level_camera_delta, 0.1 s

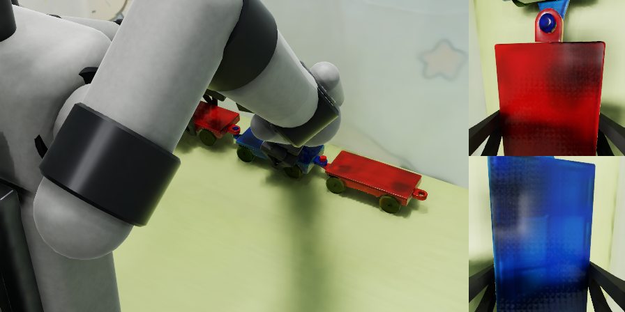R 96 758 1057, -12 91 40, 48 -30 83, 76. L -63 749 1153, 37 92 11, -49 30 -82, 77. Camera 792, 0 59 81, 100 0 0

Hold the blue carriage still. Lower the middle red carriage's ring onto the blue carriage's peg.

R500500500500500500494 L500505499500499500494
